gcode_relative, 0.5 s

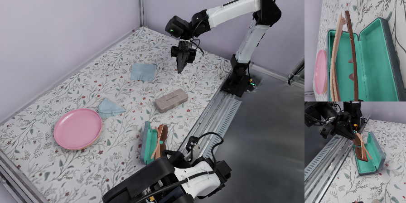R 188 -87 212, -34 88 -33, 94 35 -1, 2. L 67 191 85, 84 -30 -46, -51 -15 -85, 3. Camera -42 428 714, 36 -50 -79, -81 -58 0

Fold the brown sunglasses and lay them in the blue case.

T1 G91 G1 X0.0 Y0.0 Z0.0 A0.0 B0.0 C0.0 S2.8
T2 G91 G1 X18.4 Y10.5 Z-37.5 A0.3 B-0.5 C0.9 S0.0
